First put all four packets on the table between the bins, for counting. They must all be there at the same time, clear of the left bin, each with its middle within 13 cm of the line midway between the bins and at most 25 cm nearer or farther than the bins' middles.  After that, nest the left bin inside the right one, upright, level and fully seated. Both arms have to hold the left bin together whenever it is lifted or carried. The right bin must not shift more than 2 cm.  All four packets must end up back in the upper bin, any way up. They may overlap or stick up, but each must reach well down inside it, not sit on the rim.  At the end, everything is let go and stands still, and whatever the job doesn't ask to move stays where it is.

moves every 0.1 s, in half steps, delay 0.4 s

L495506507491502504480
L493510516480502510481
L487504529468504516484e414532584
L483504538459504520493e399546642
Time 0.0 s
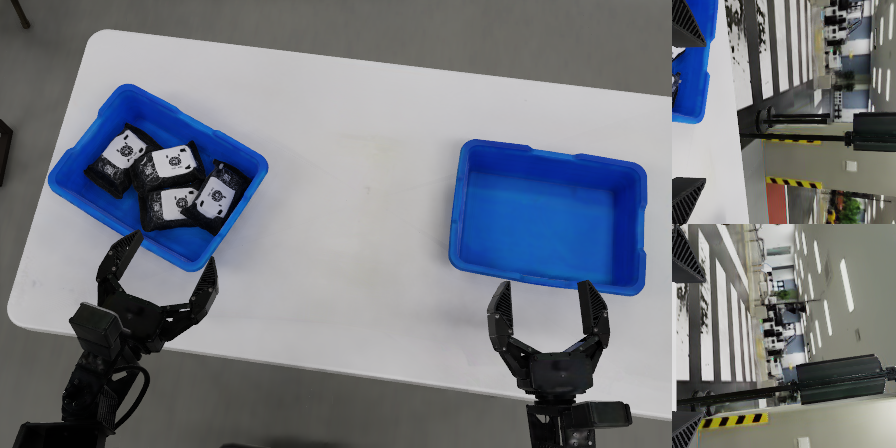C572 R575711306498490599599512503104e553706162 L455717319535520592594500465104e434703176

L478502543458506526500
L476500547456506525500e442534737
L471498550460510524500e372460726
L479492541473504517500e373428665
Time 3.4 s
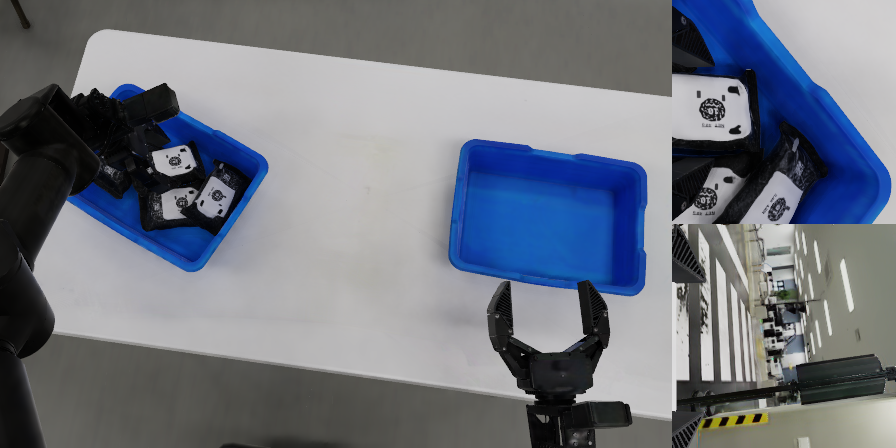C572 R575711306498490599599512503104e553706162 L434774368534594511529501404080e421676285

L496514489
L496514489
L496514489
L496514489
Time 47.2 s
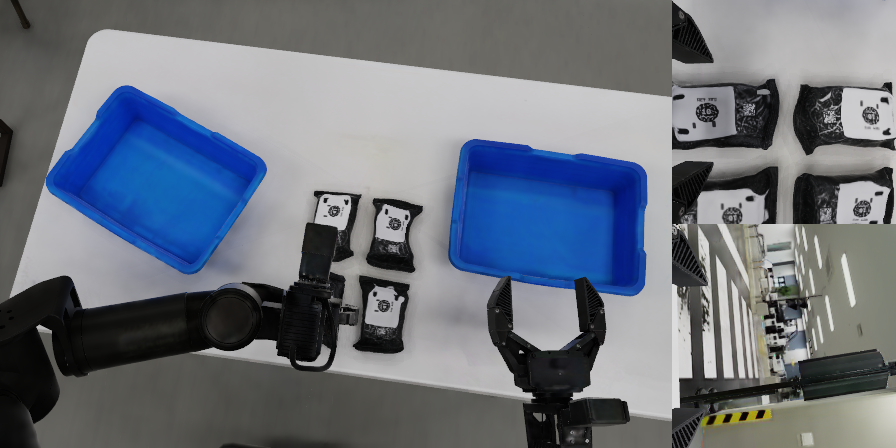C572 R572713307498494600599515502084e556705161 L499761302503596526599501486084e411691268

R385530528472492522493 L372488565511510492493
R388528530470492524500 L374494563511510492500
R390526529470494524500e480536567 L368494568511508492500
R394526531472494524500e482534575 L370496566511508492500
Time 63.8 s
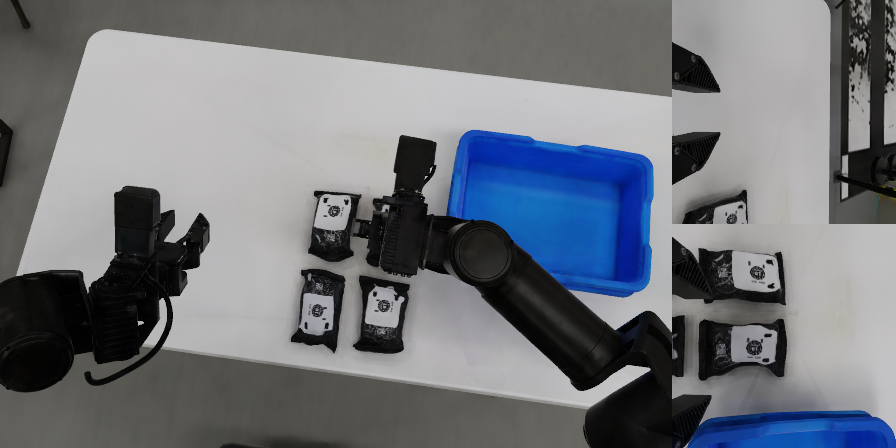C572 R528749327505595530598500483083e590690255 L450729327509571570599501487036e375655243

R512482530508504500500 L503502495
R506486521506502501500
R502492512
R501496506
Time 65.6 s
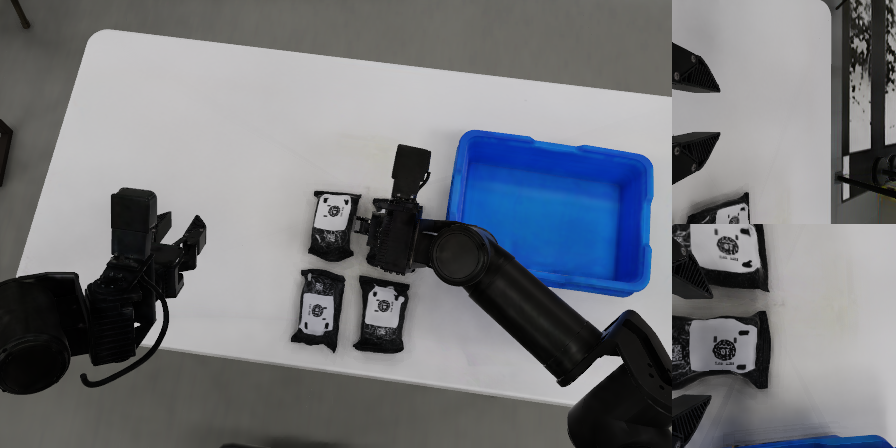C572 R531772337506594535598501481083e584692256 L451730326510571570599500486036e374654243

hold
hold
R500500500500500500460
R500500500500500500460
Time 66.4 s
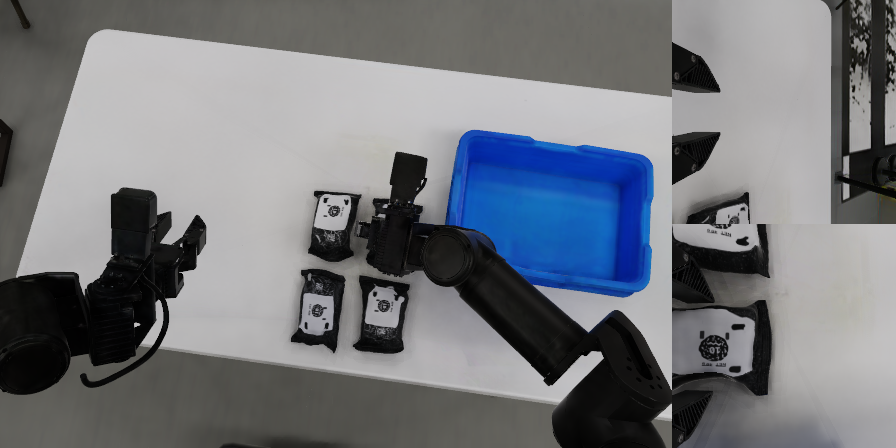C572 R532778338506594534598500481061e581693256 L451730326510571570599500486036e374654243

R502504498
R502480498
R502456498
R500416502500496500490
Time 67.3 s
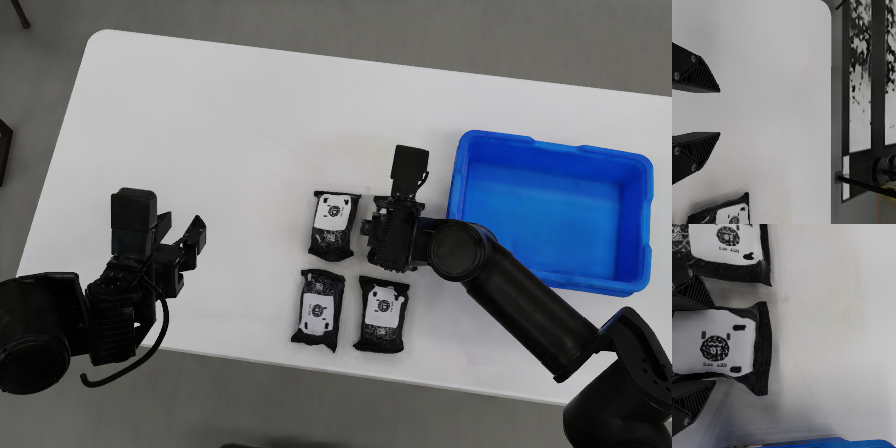C572 R532765336506594533599500483060e585690257 L451730326510571570599500486036e374654243

R501462506
R503484506e509484506
R502496502e509488502
R503496504
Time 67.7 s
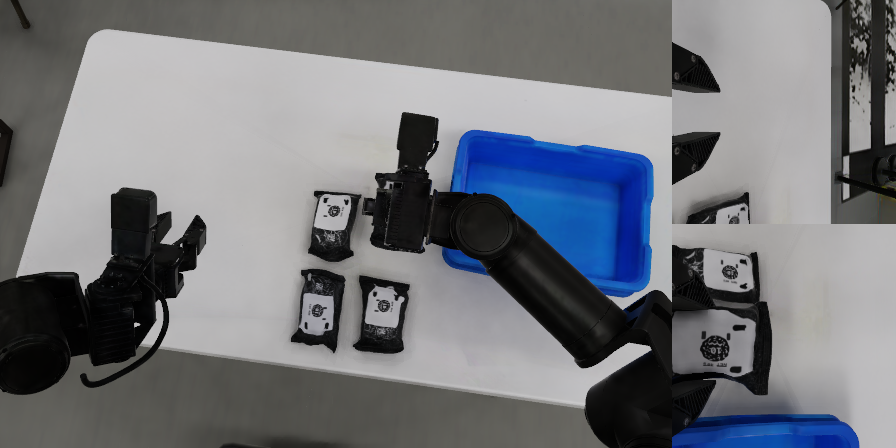C572 R531745337505594533599500485060e589685259 L451730326510571570599500486036e374654243

R500496502
R500496502
R500496502
R500496502
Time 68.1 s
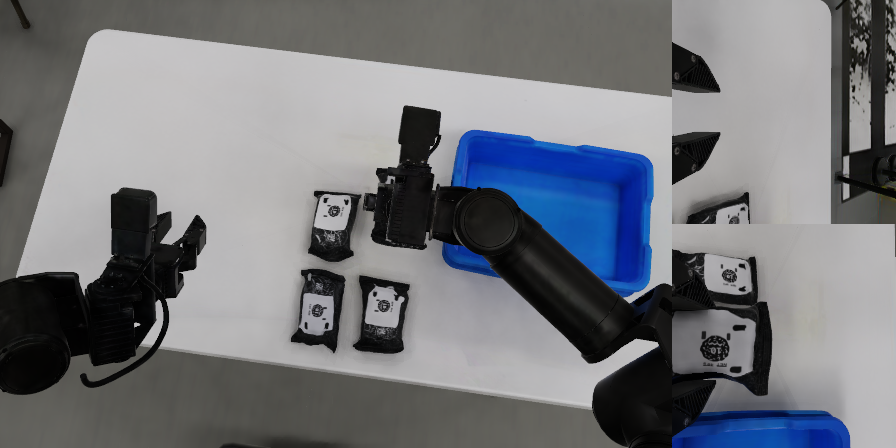C572 R532744337505594534599500486060e590683260 L451730326510571570599500486036e374654243

hold
hold
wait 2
R528500499
R557500499500500498490
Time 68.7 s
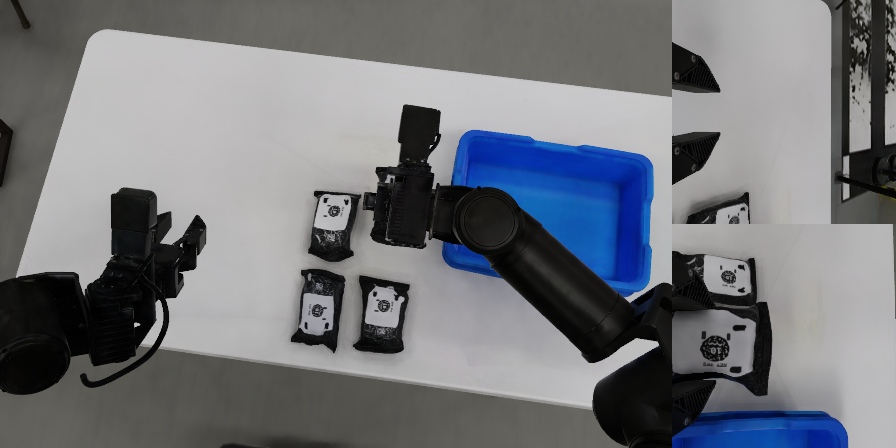C572 R532743337504594534599501486060e592682259 L451730326510571570599500486036e374654243

R598500500501500496490
R618498498501500496490e572462470
R636496498499502494490e573456468
R636496498498502492490
R634498499499502494490
R638498500499502494490
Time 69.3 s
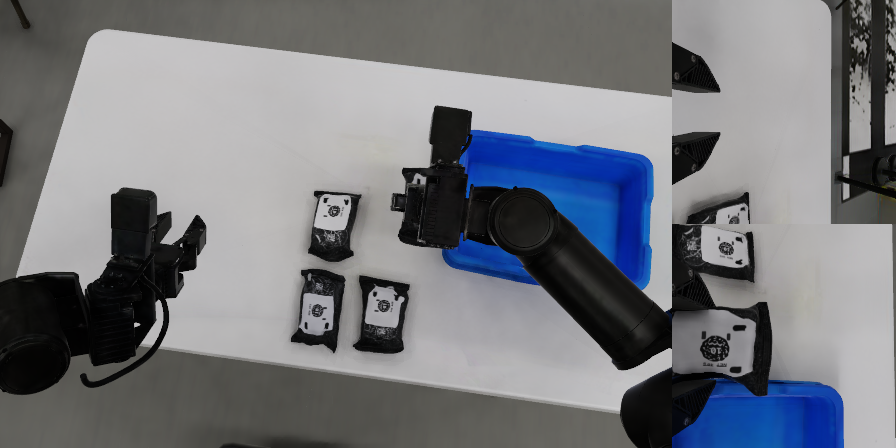C572 R549743337506594534599499485060e600679255 L451730326510571570599500486036e374654243

R640496499499504494490
R638496498501504494490
R638500498501502494490
R636504498
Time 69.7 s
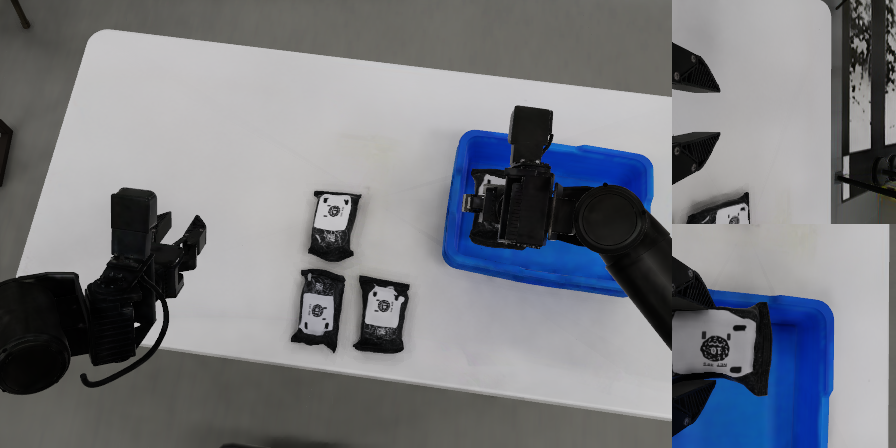C572 R580743336510594533599494485060e613670248 L451730326510571570599500486036e374654243

R618540500499504496490
R600574501499504494490e492520502
R550606496e478540510
R512618498
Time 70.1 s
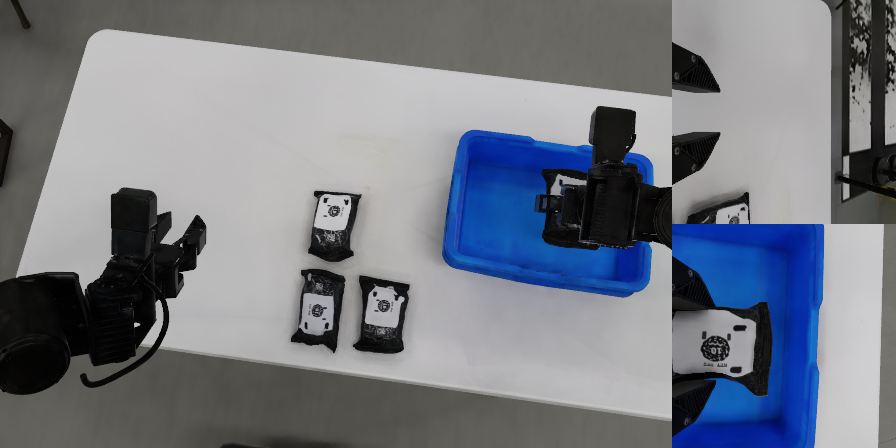C572 R604743336513593533599492485060e617667244 L451730326510571570599500486036e374654243

R495592497
R498562492
R501528496
R499514494
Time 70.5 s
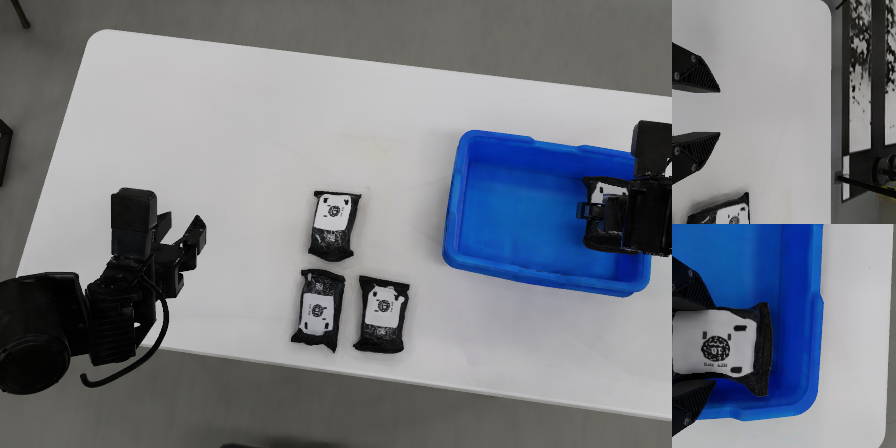C572 R617760338516593534598490483060e616670244 L451730326510571570599500486036e374654243

R499506496
R500506498
R500504498
R500504498
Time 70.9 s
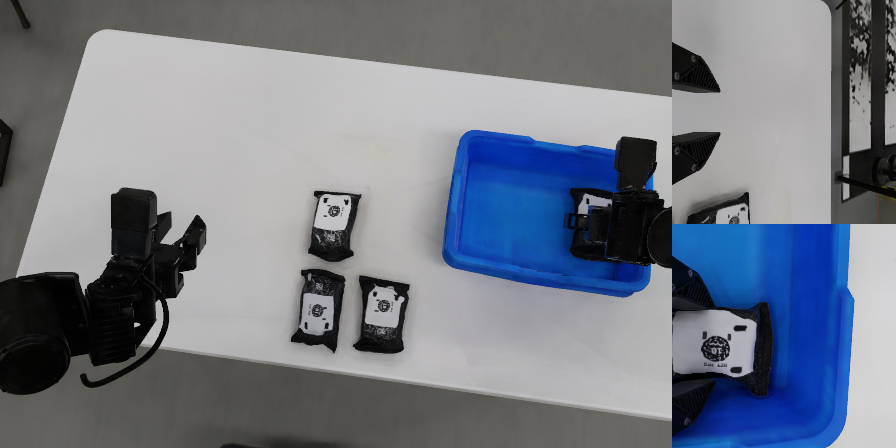C572 R617768337516593533598489483060e613673245 L451730326510571570599500486036e374654243

R500504498
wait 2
R500502498498500500514
R500502498498500500512
R500500500500500500509
R504498501
R504498501
hold
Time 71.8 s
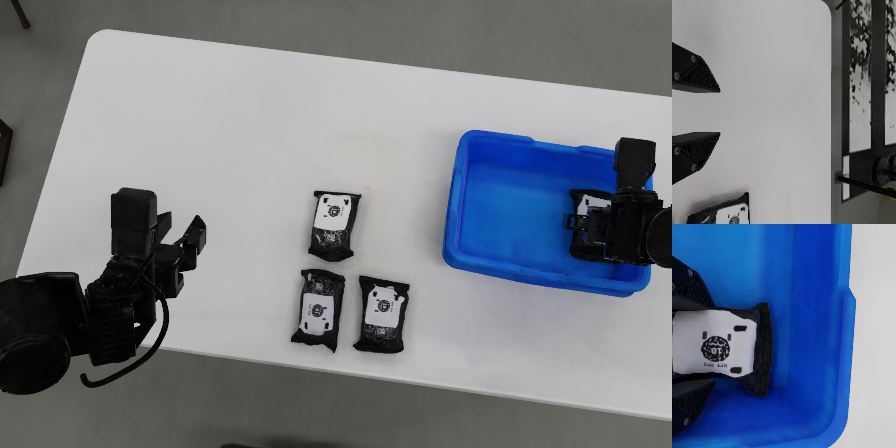C572 R616769337515593532598490484067e613673245 L451730326510571570599500486036e374654243

hold
R502472498
R501448496
R495408495
R484382491
R445396480503498504514
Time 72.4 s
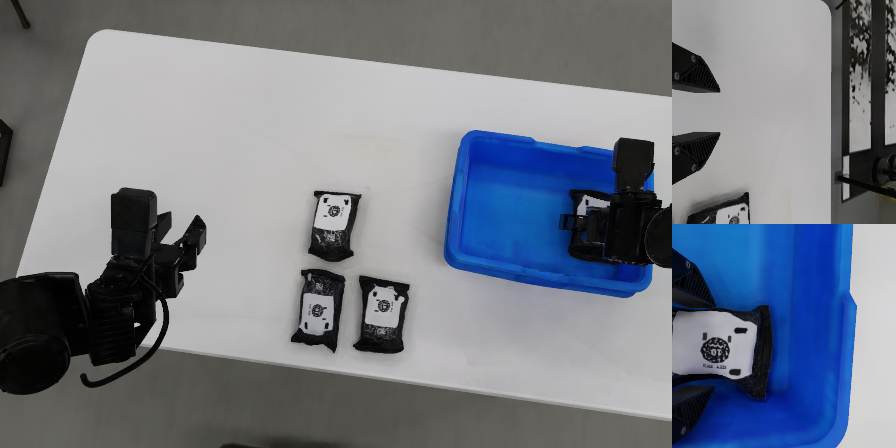C572 R617767336516593532598489483070e614672244 L451730326510571570599500486036e374654243

R410424466503496504514
R381470456501494506510
R377496452501494506500e501532473
R371510445499494506500e494540479
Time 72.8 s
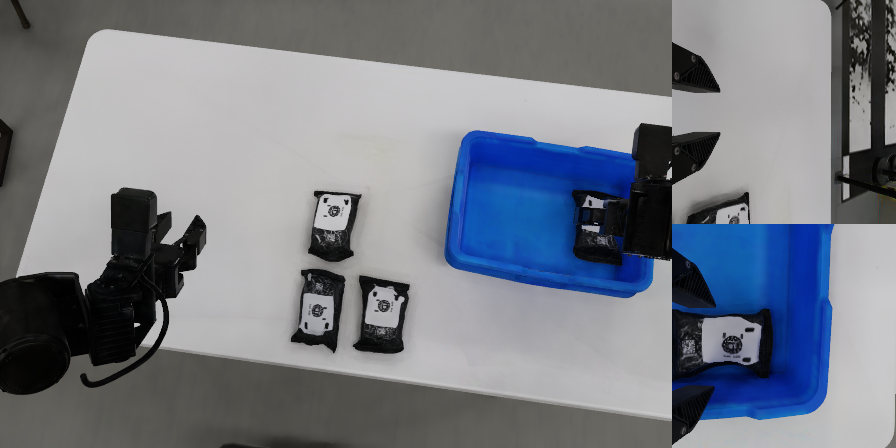C572 R614747333516593532598489482073e619668240 L451730326510571570599500486036e374654243

R367508446499494506500
R367508446499494506500
R367508446500494508500
R367510444500494508500
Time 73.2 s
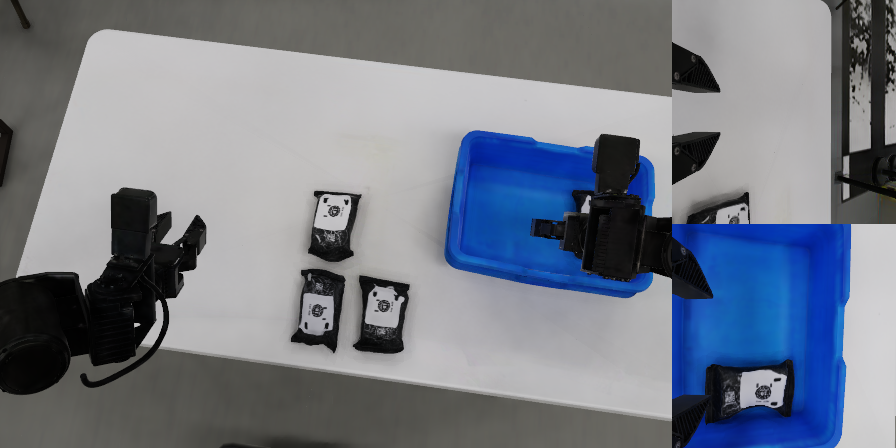C572 R592743323513593533598492484083e621671235 L451730326510571570599500486036e374654243

R367510444499494506500
R367510444499494506500
R369508444499496506500e464534523
R371508441499496506500e461528530
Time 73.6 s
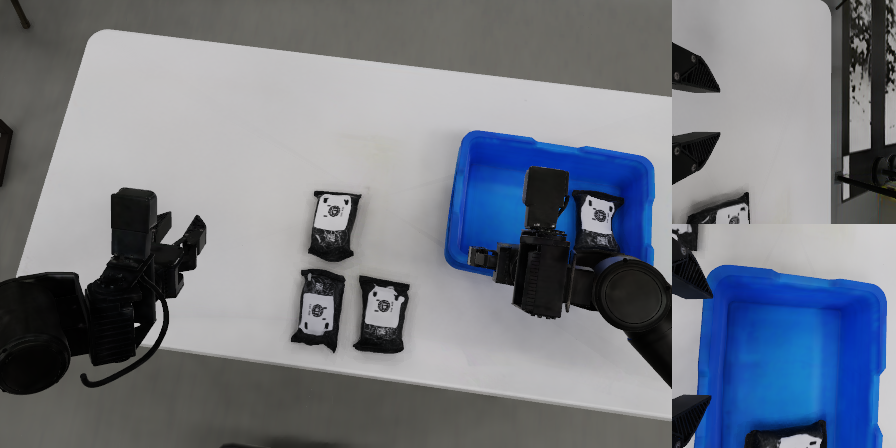C572 R567744313510594534599495485083e617678234 L451730326510571570599500486036e374654243

R373506445499494506500
R398504456499494506500
R427500467500494502500e480478553
R462498483e488480535
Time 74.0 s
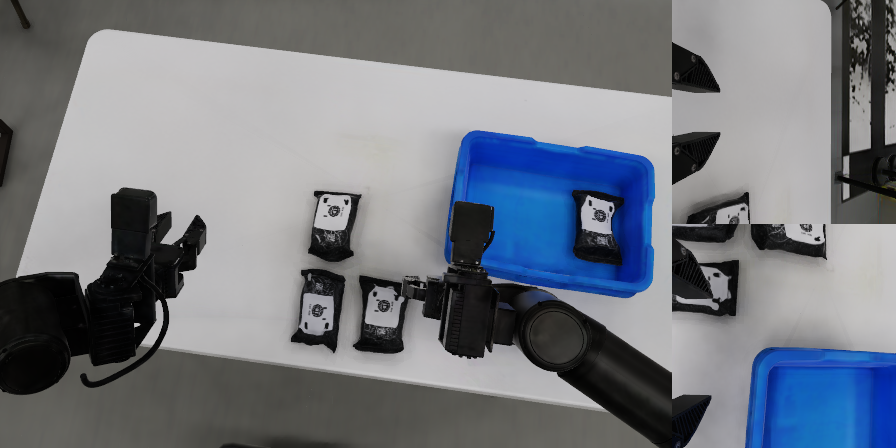C572 R539746301506594533599498487083e610685239 L451730326510571570599500486036e374654243

R482498493
R496500499
R496500499
R496500499
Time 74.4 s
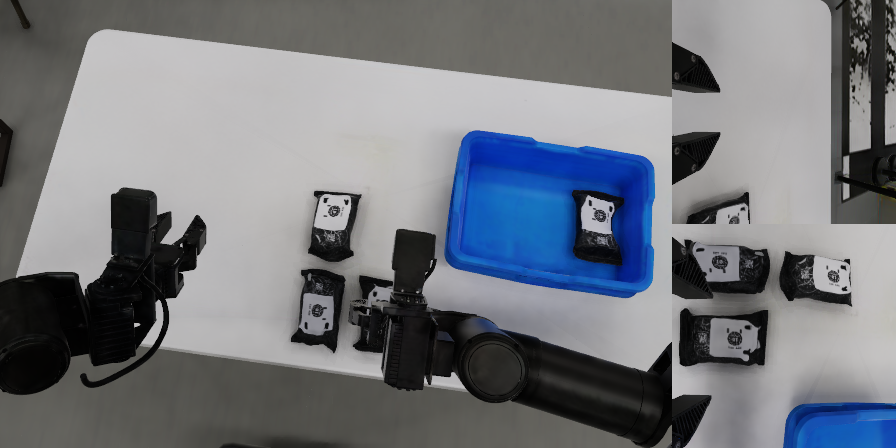C572 R527747296504594534599500489083e606685245 L451730326510571570599500486036e374654243

R496498499
R496498499
hold
hold
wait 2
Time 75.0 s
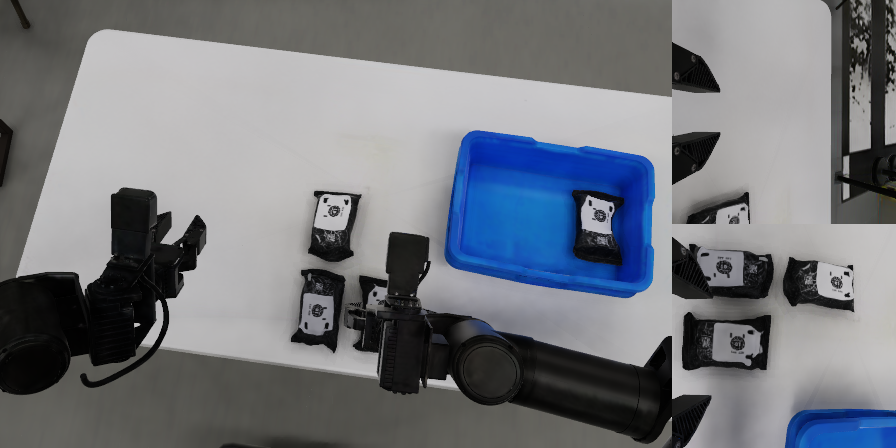C572 R527747296504594534599500489083e605684246 L451730326510571570599500486036e374654243

R499528504
R500554508
R505596507
R504624509500498500500
R507616507e481522496
R507594505e480518502
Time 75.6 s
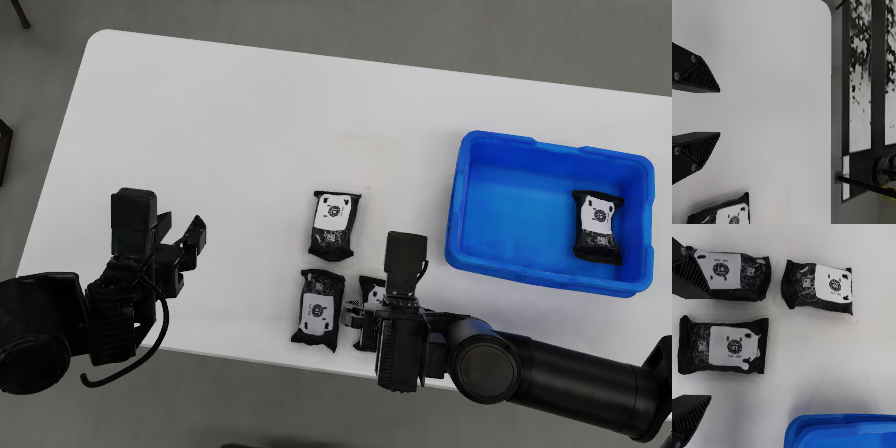C572 R526751297503594534599501489083e604685246 L451730326510571570599500486036e374654243

R506564511
R505550507
R505528503
R504512497
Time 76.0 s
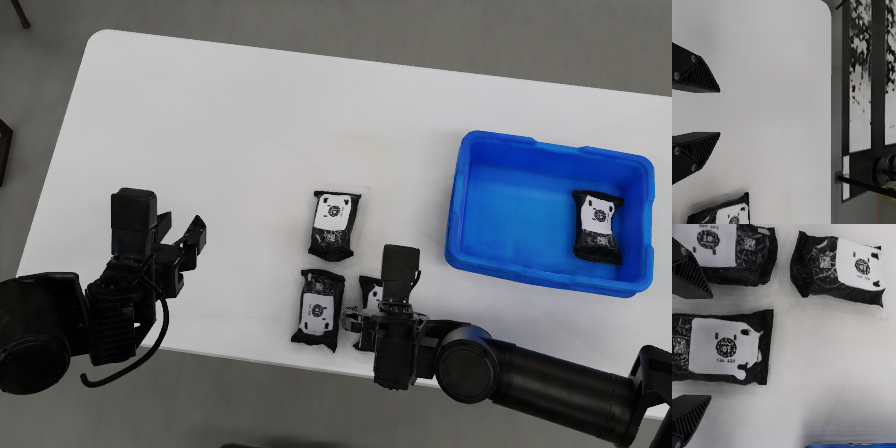C572 R526774301502594535600501491083e601690245 L451730326510571570599500486036e374654243

hold
hold
R500502498500500500460
R500502498500500500460
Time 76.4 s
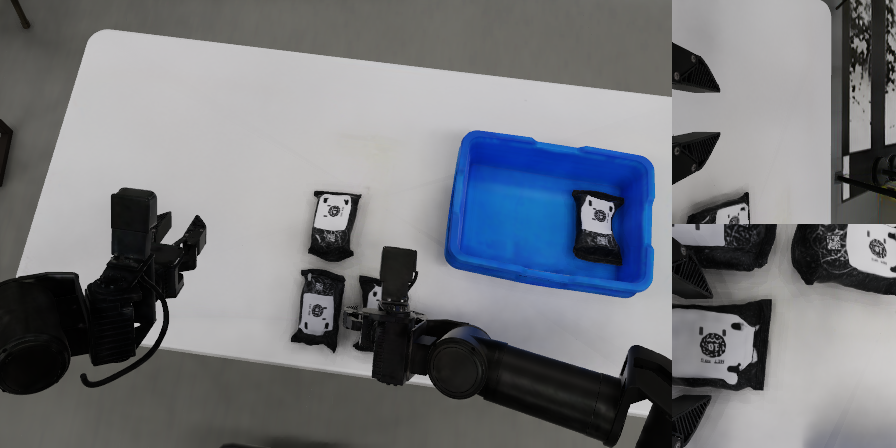C572 R527779301502594534600501490083e599691245 L451730326510571570599500486036e374654243

R502502500500500500460
R504506497500500498460
R503504495500500498460
R503504495498500498460
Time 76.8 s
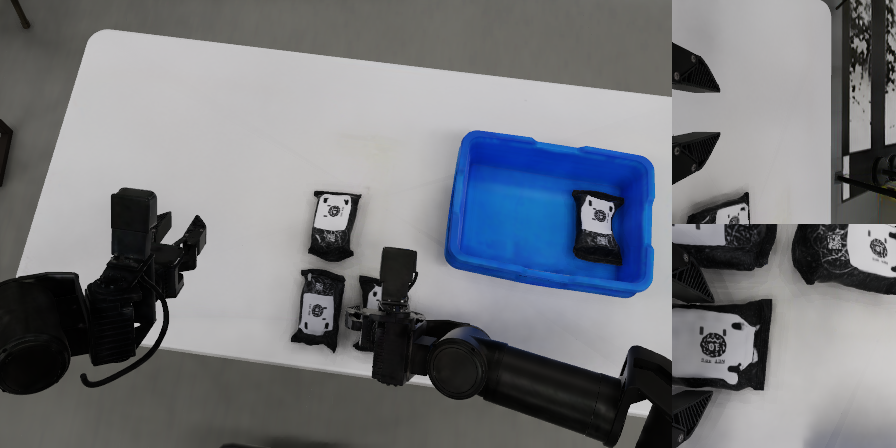C572 R526778302502594535600501490063e599691245 L451730326510571570599500486036e374654243

R503482495
R503458495498502498490
R501416504502504500490
R498388509
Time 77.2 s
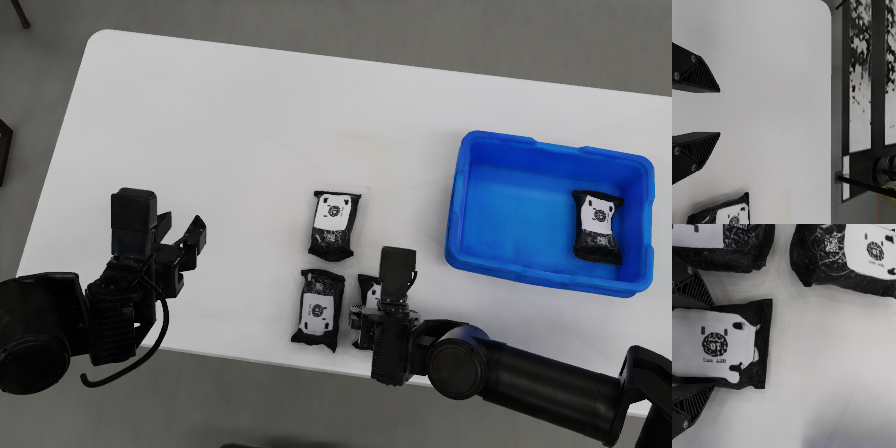C572 R526778302502594535600501490063e599691245 L451730326510571570599500486036e374654243

R496378509502504502490
R498376509
R498402509
R500426508504502501490
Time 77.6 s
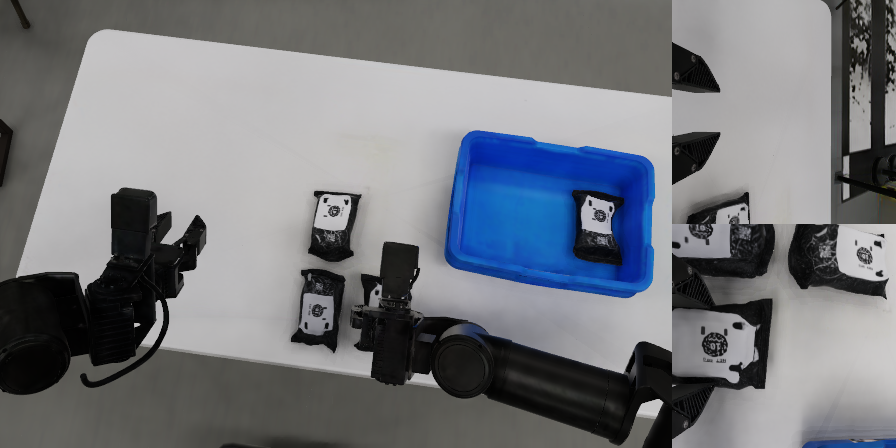C572 R527765300505594533599499488063e601688247 L451730326510571570599500486036e374654243

R501464504e507470517
R501486504e504480511
R504498499
hold
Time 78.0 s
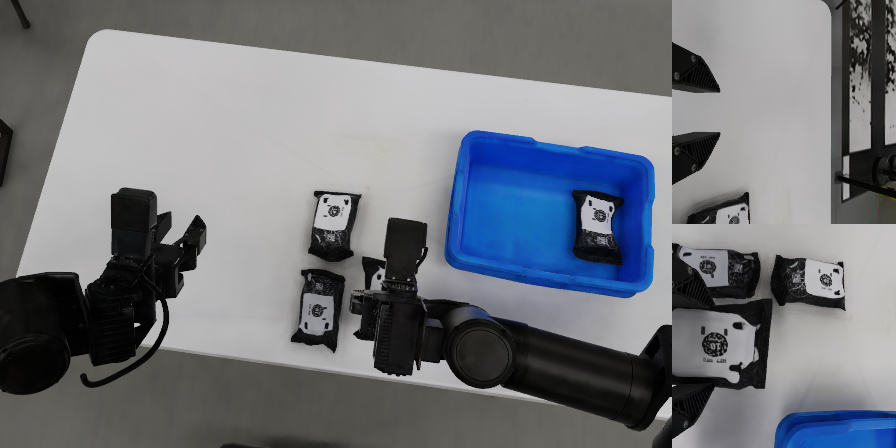C572 R527745301505594533599500486063e604682249 L451730326510571570599500486036e374654243

hold
hold
hold
R523498514
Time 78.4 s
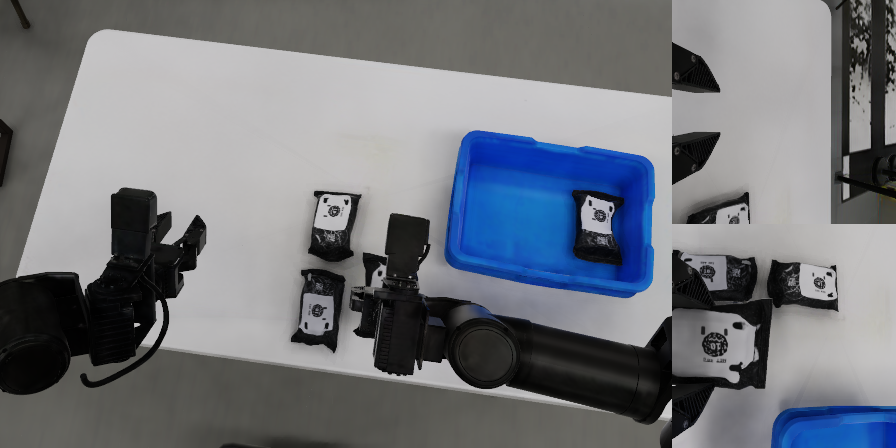C572 R527744301505594534599500486063e606678250 L451730326510571570599500486036e374654243

R546498526
R582496547
R603496560500502500490e551440480
R619494569502506498490e549438478
R621494568502504498490
R618496563
R621494566502504498490
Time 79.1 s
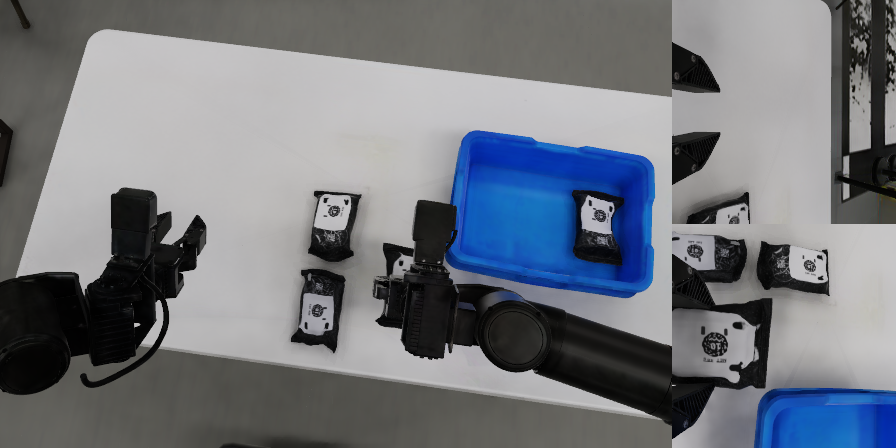C572 R540744308503594533599501486063e612673247 L451730326510571570599500486036e374654243

R619494567
R619494567
R621500566502506498490
R621506566502506498490
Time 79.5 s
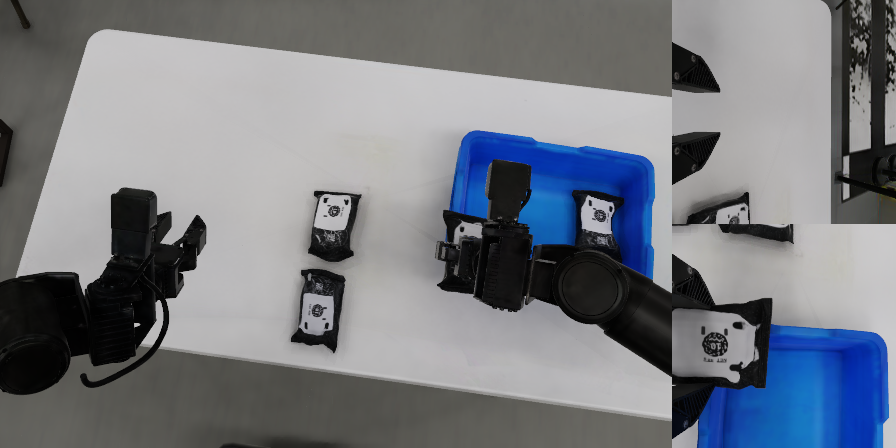C572 R567743323504594533599501485063e619662243 L451730326510571570599500486036e374654243

R598544554
R576578545e471534528
R538604519e468550523
R511612504
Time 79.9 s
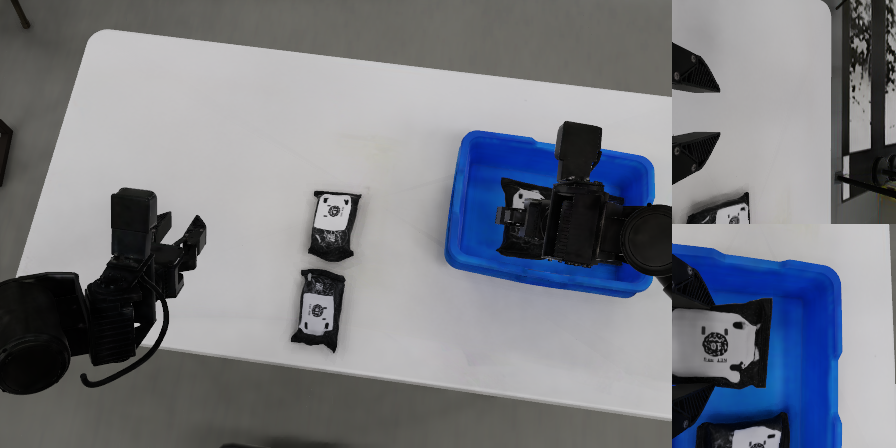C572 R590744336506594535599500483063e618661245 L451730326510571570599500486036e374654243

R497584496
R500556492
R502526498
R498512498
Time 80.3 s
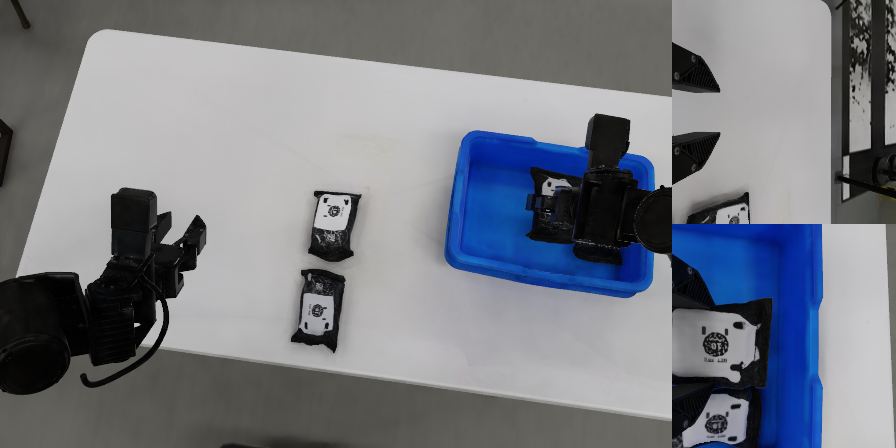C572 R597761341506593535599500483063e615665248 L451730326510571570599500486036e374654243

hold
hold
hold
R500502498498500500514
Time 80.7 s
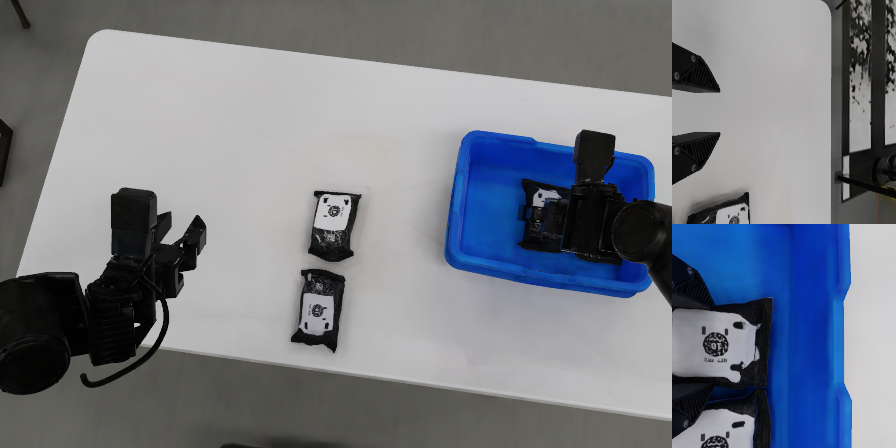C572 R597768341506594534598500483063e612669250 L451730326510571570599500486036e374654243

R500502498498500500512
R500500498500500500509
R498500500
hold
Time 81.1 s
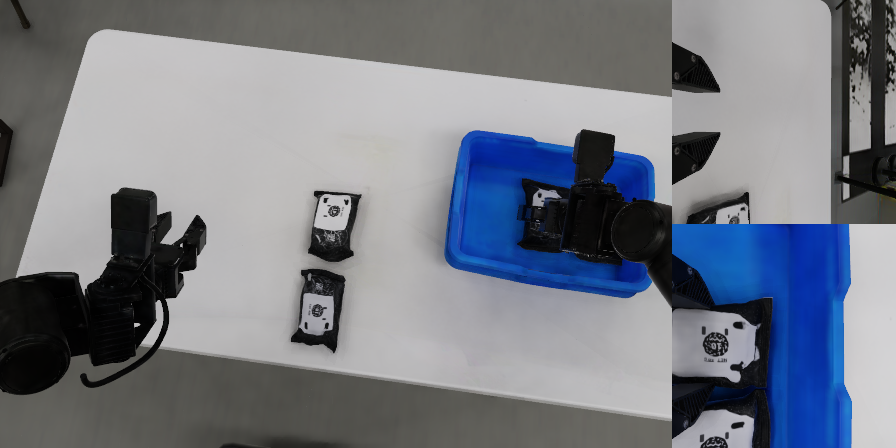C572 R597768341506594534598499483063e612669250 L451730326510571570599500486036e374654243

hold
hold
R501472496
R501444494
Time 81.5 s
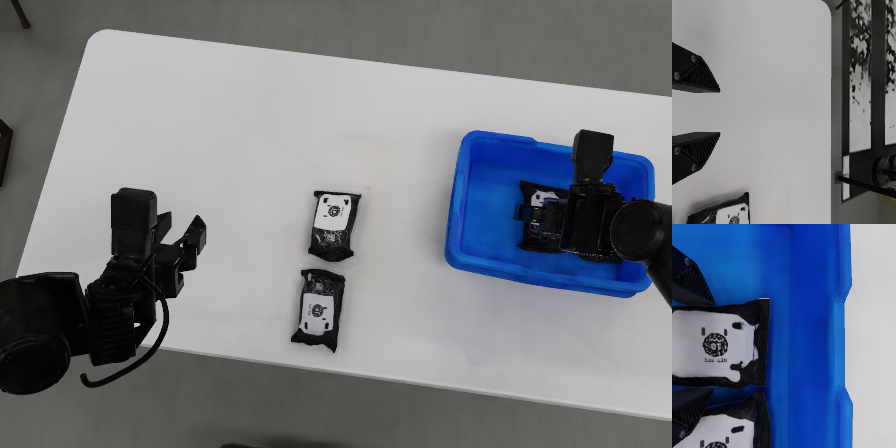C572 R597768341506594534599500483073e612669250 L451730326510571570599500486036e374654243

R491400498
R479374496
R433396499502498502510
R390432499502498502510
R361474496502496502508e472532522
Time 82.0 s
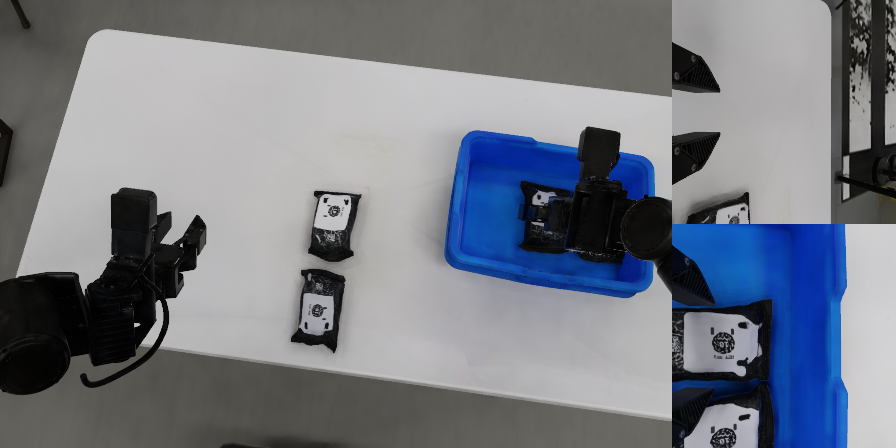C572 R597758338507594532598499482073e615666248 L451730326510571570599500486036e374654243

R357494499e461546528
R352508494
R356506495
R358506495498496502500
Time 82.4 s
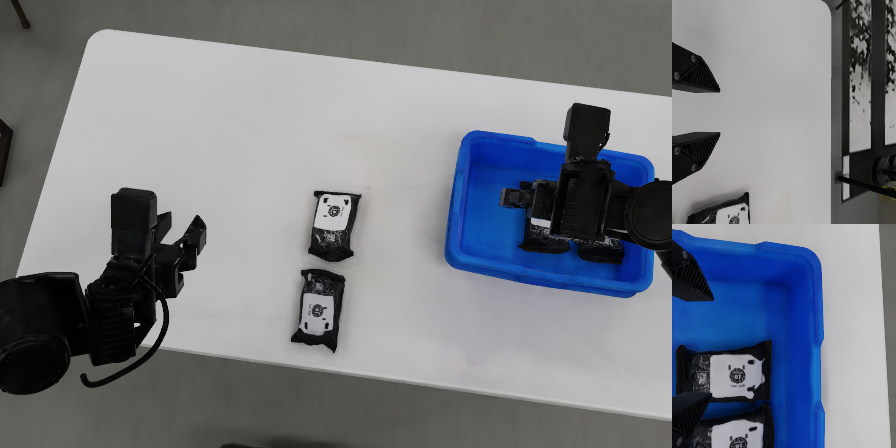C572 R580743338508594534598498482083e614664249 L451730326510571570599500486036e374654243

R358508493
R360508494
R362510494
R365510495
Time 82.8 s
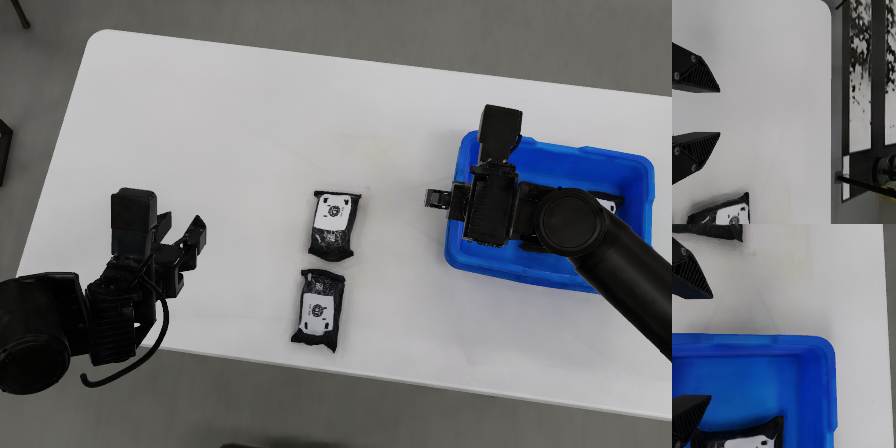C572 R547744337506594534599500483083e601673258 L451730326510571570599500486036e374654243

R365508495
R395506496
R422506497
R465504501e476486515
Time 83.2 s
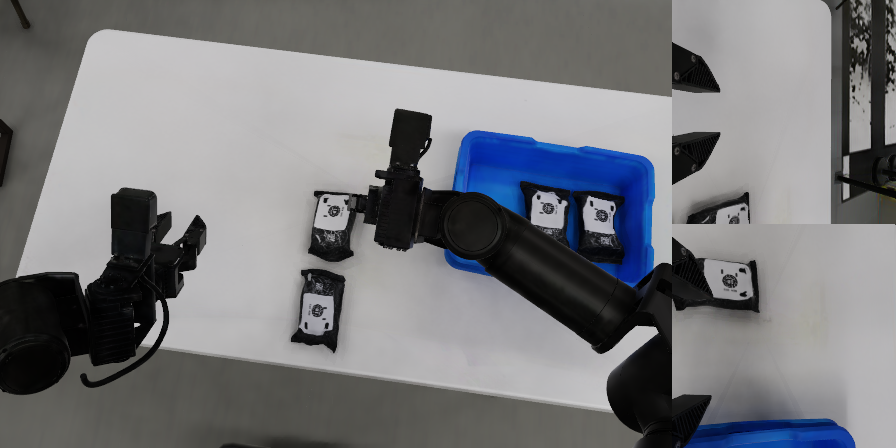C572 R522745336506594534599500484083e587677265 L451730326510571570599500486036e374654243

R487502498e498484509
R505498505
hold
hold
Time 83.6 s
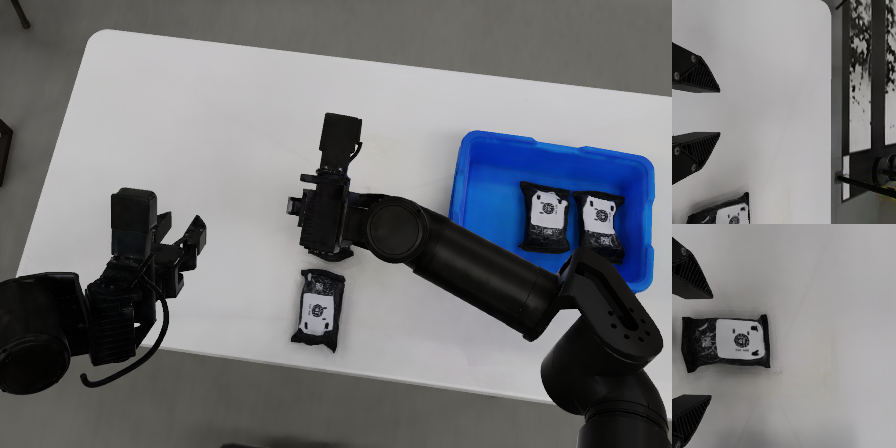C572 R504747335505594533599501484083e574679269 L451730326510571570599500486036e374654243

hold
hold
hold
hold
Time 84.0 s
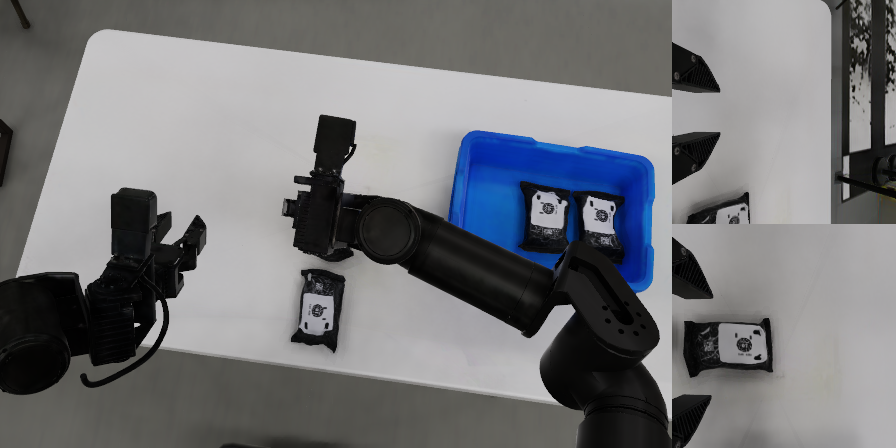C572 R505747336506594533599500484083e573678270 L451730326510571570599500486036e374654243

R501526504500498502500
R502552510
R510594512
R507622513
R508614509
R508592509
R506566509
R505552505
